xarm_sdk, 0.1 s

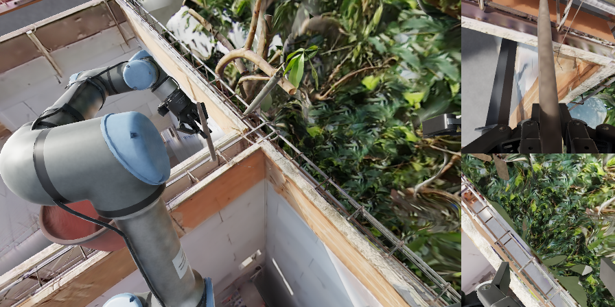R 368 -368 410, 46 -2 -89, -1 -100 2, 88. L 562 198 174, -32 -59 -74, 88 -48 0, 21. Camera 5 -4 857, 56 13 -82, 8 -99 -10
right.set_servo_cartesian([367.7, -368.4, 410.3, 178.8, -27.6, 0.2])
right.set_gripper_position(850)
left.set_servo_cartesian([562.4, 197.9, 173.8, 179.8, 41.9, 61.3])
left.set_gripper_position(202)

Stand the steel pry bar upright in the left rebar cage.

left.set_servo_cartesian([565.5, 188.9, 114.3, 180.1, 42.4, 60.5])
left.set_gripper_position(0)
